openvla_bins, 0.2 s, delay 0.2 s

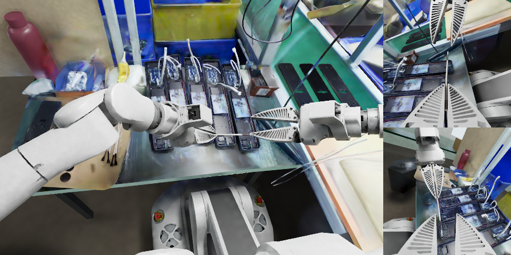R 185 -5 650, -81 3 59, 15 -96 26, 41. L 59 19 674, 59 17 79, 7 96 -26, 3. Camera 706, 7 -56 -82

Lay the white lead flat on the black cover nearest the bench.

126 127 128 129 132 116 87 128 130 128 128 127 128 0
